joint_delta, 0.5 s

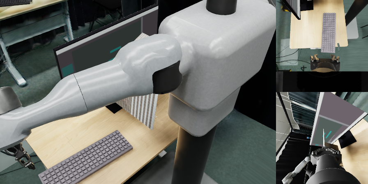R joints -21 -9 -62 118 133 -3 -36, 377 -214 370, 64 72 -26, 1 -35 -94, 2. L joints -20 -17 88 -74 -12 -9 51, 389 503 159, 1 -18 -98, -100 5 -2, 76. Camera -330 579 1044, 55 -50 -67, -68 -74 -1

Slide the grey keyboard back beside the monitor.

R500500500500500500500498 L586448524573506485406501
